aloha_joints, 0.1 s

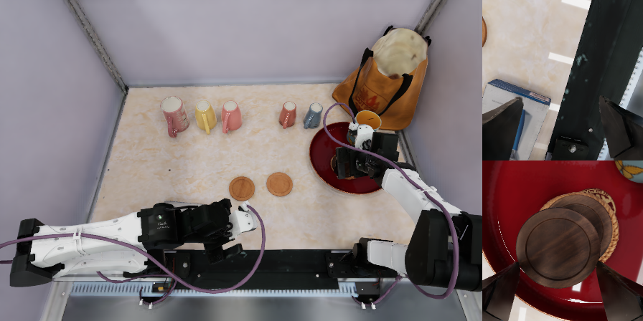R joints -7 73 36 -13 -12 -12, 304 -313 63, 63 13 -76, 17 -98 -3, 86. L joints -77 52 41 -42 -2 -1, 60 85 123, 16 -58 -80, -96 -27 -1, 86. Camera -107 17 855, 49 4 -87, 1 -100 -4
[-1.349, 0.911, 0.711, -0.728, -0.039, -0.022, 0.99, -0.117, 1.278, 0.633, -0.231, -0.206, -0.209, 0.98]

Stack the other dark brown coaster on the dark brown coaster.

[-1.349, 0.911, 0.711, -0.728, -0.039, -0.022, 1.00, -0.160, 1.280, 0.633, -0.141, -0.240, -0.249, 0.52]
